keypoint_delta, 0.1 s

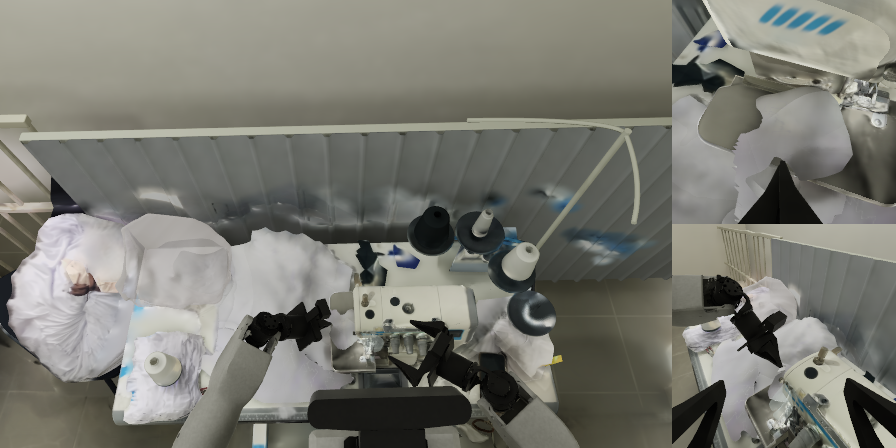R 131 1014 287, -81 23 54, 55 -1 83, 89. L -42 1210 388, 70 67 26, 35 -1 -94, 0. Camera 1250, -1 87 49, 100 1 0

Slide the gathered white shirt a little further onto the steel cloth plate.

R500500500497500496503500504 L500500500
